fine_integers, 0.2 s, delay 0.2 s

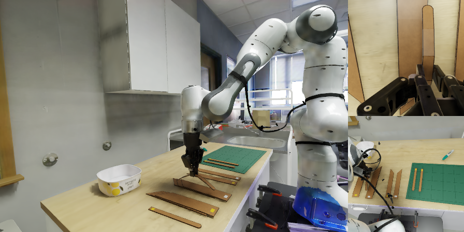R 394 216 81, -1 0 -100, 3 100 0, 16. Camera 49 797 362, 60 -80 -7, -80 -60 -4
39429,21629,8080,-523,-31304,37,1616

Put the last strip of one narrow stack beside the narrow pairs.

39599,13777,8644,-675,-31360,-59,9
